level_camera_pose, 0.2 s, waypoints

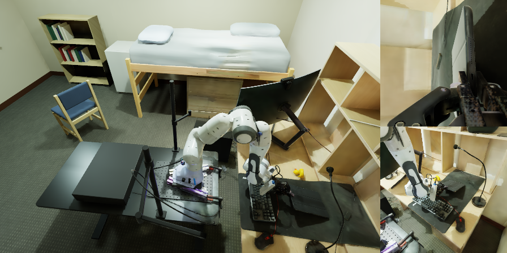R 647 1143 589, 80 28 -54, -31 95 3, 14. Camera 1233, 0 68 74, 100 0 0
R662786397580528446469595503014

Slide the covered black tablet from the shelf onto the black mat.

R661786397580528446469595504000
